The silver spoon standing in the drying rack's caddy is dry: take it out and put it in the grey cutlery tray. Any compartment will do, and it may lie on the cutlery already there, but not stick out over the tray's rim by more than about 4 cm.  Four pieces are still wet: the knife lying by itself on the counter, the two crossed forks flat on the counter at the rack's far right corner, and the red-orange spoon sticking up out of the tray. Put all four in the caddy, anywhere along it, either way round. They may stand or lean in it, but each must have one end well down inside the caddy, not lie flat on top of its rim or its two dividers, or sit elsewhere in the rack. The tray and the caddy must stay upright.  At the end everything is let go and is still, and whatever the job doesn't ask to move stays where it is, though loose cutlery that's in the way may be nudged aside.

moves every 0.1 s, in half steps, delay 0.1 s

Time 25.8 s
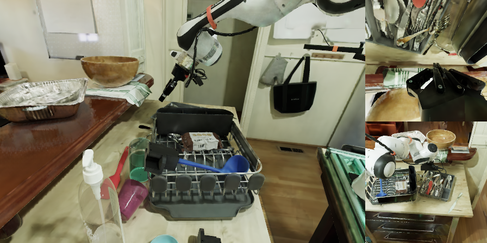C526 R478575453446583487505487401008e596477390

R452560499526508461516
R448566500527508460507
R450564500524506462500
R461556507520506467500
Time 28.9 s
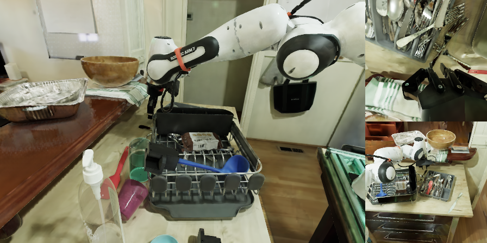C526 R466596453482598511497511401029e578508384

R501572493
R496566496
R489558500497500506500
R484544502497500506500
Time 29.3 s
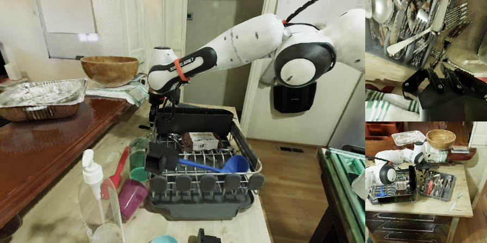C526 R468606452485598510497509400029e577513384

R483536503497500509500
R485522505497500509500
R485514505497500509500
R489510503499500507500
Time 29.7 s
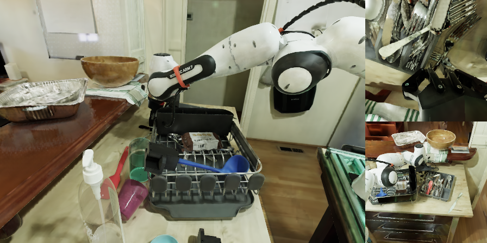C526 R468611452485598509497509400029e577517385

R490510505497500506500
R489510498496496507500
R486510492496492507500
R485508486492488509500
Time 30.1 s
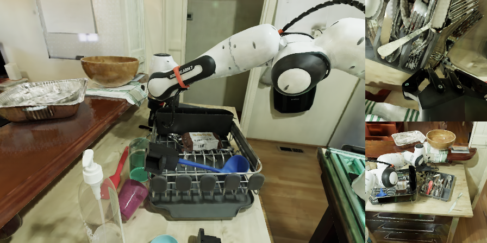C526 R467612452484598509497509400029e577518385

R482504481490486510500
R485502486492488509500
R487502485490490510500
R484502482486492512500
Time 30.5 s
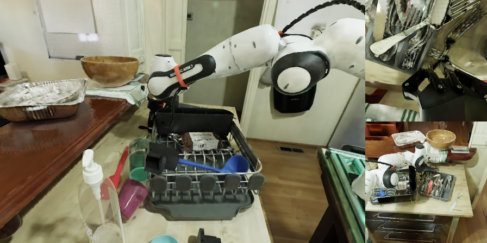C526 R466612450481598505500505400029e577518386

R485500481486494512500
R487500482485498513500
R487500482485500513500
R490500485488498510500
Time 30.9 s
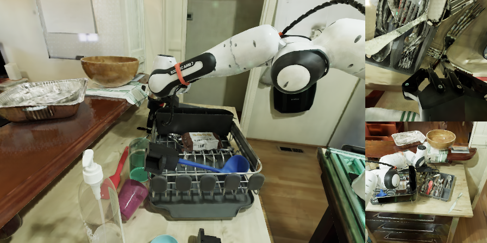C526 R464612448477597499500499400029e578518388

R493500488493496507500
R494500489495496506500
R495500487496494504500
R495500487496494504500
